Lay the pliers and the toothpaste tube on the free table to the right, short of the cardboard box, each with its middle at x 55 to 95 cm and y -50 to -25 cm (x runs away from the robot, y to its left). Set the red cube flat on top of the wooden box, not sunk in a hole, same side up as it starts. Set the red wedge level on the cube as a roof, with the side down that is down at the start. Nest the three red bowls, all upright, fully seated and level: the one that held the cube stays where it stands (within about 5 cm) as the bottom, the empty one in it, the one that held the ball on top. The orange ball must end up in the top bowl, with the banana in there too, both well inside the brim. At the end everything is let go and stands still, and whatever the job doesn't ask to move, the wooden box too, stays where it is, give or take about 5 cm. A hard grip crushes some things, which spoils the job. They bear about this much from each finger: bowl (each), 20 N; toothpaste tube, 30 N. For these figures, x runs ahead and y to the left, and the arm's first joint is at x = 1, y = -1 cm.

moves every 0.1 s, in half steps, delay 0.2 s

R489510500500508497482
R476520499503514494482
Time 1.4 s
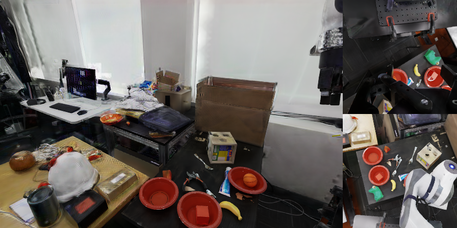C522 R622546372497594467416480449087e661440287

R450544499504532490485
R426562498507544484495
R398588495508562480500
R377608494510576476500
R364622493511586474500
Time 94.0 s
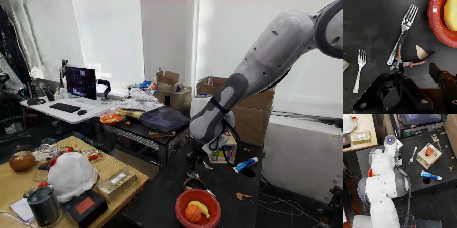C522 R529635411501600501426501433052e587493343

R475560560500506503500
R479560536
R482544519
R485526513
R490512510
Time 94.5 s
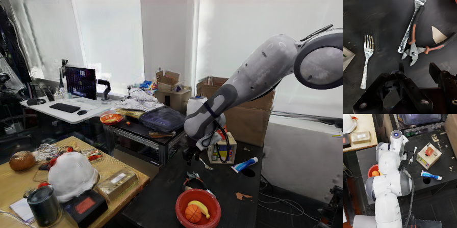C522 R527642425502600500422501437052e587507349

R493504510
R496500507
R499502507
R499502504
R499504501
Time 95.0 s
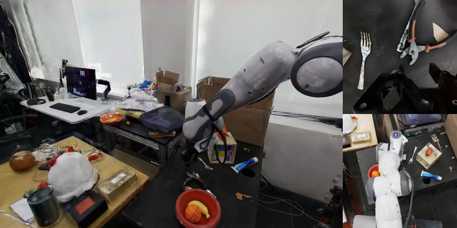C522 R525644426501600501422502437052e587510350

R499504499
R496502496
R496500496
R497500497
R499498499
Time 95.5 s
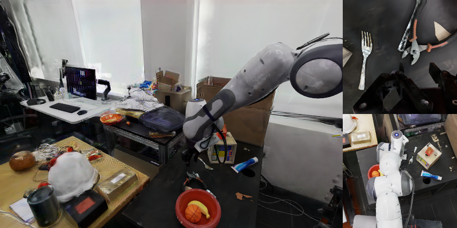C522 R526645426501600500422501438052e587511350

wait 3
R507500493
R515502484
R529504467500502500500
R543506453
R556504440
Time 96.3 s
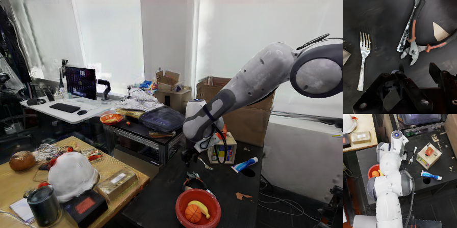C522 R526645425501600500422500438052e587511351

R564500429501504501500
R562506431
R557516436
R541522453
R528528469
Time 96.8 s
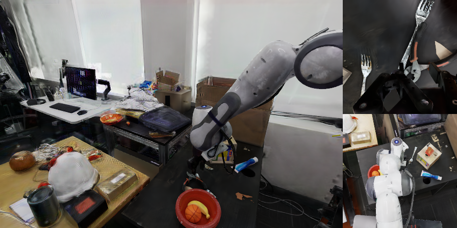C522 R533650418501600499421500439052e588507350

R517526483
R508528494
R506532500
R503534503504502504500
R500536506504502504500
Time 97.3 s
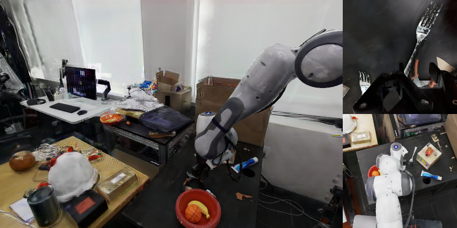C522 R538656412502600498421501439052e587506350

R497536509503502506500
R496526510503502506500
R496516510504502507500
R496508510506502506500
R494504509504502504500
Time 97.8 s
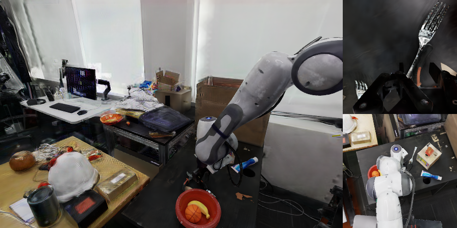C522 R539661411502600498421501439052e587510350

R496504507504502504460
R496504507504502504460
R499504504503500503460
R500504503501498501460
R501502501501498501469
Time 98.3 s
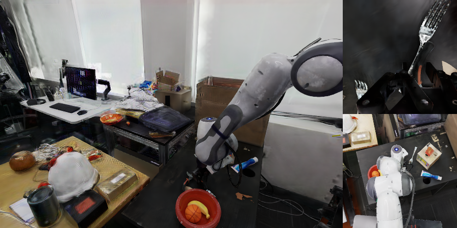C522 R538662412501600499420500440035e587511350

R500500500500500500478
R501500499500500500484
R501500499501500499484
R501500499501500499484
hold
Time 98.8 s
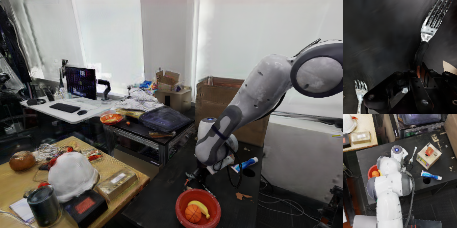C522 R538662412500600500420500440016e587512350

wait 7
R503482500
R501464501
R499422504500504500490
R494382509500506500490
R494332506497520500490
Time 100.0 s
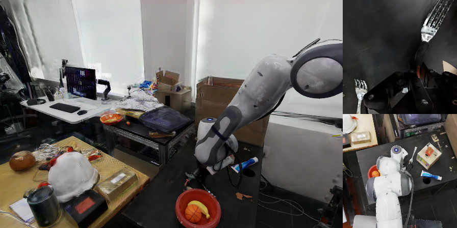C522 R538662412500600500421500439016e587510349

R499298499496532499490
R524286490493546499490
R546286481491556497490
R592314481491564497490
R626342480491570497490
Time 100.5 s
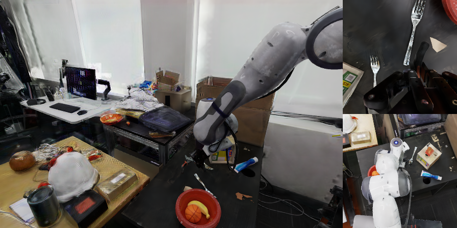C522 R535636418499600504412500453016e588494345

R661384484490570499490
R682416485490568499490
R691446488492564500490
R689462492493560501490
R681472504496558504490
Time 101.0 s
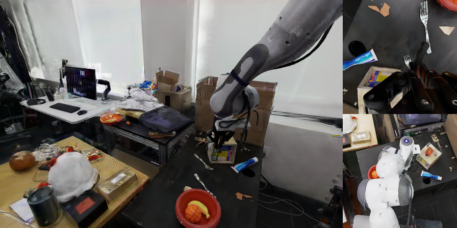C522 R559615421501600503400501493016e597473339

R677474514497558506490
R663474531499558504490
R649474545499556504490
R617476575500550506490
R590478599500546506490
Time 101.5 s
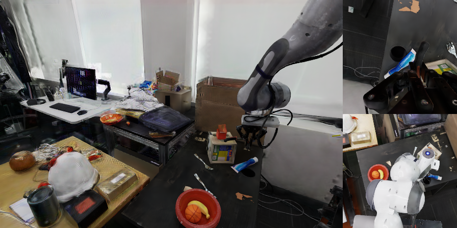C522 R593614424503600501404502527016e606466342

R572482629497534506490
R564490652496526504490
R560508656494516503490
R558522655494508503490
R547562630494504503490
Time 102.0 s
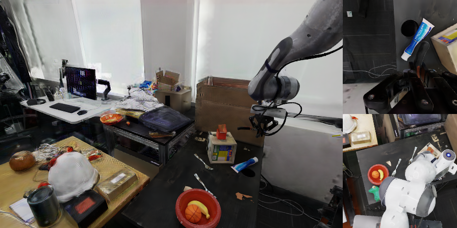C522 R616610444501600503415500553016e614471351

R534594609494500503490
R516638578494498503490
R503666557493496504490
R493678541493494504490
R491676538497494506490
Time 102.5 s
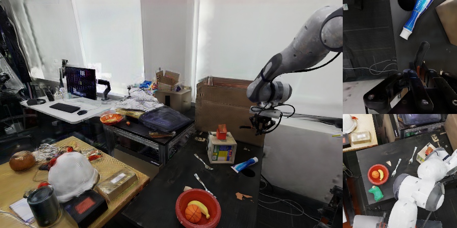C522 R626623463502600502418501557016e618489365

R489650540500496506490
R489626543503498506490
R489588543503498506490
R489560543501500507490
R489536537501502507490
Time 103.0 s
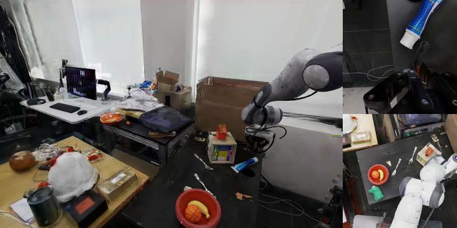C522 R626653465503600499417503555016e620513372

R490522533501502507490
R492516523499502507490
R493514518499504507490
R494508514499504507490
R494502511497504506490
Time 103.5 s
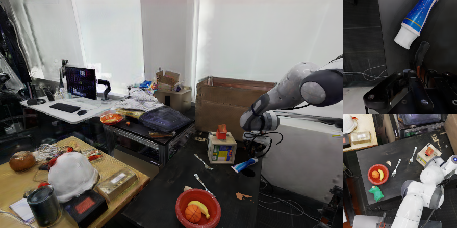C522 R626661468503600501416502554016e621524373

R494498511497504506490
R494494511497504506490
R496494510497504506490
R496494510497502506490
R497496506496502504490
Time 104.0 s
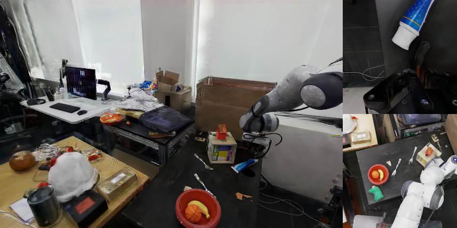C522 R625662469503600502416501554016e622526373

R500496503
hold
hold
hold
R499502496
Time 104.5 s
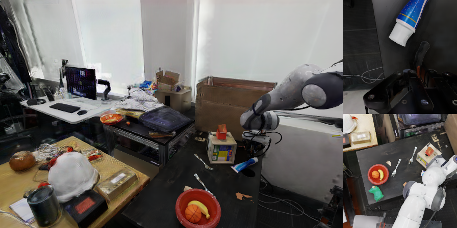C522 R625661470500600500417500556016e624526374

hold
hold
hold
hold
R500496500500500500515
R500492500500500500515
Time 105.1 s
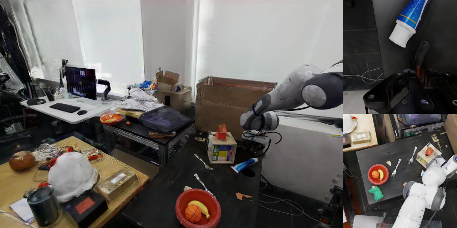C522 R625662470500600500417500555016e624526374

R500478500500500500515
R501464499500500500508
R501438496
R504416490
R508398469
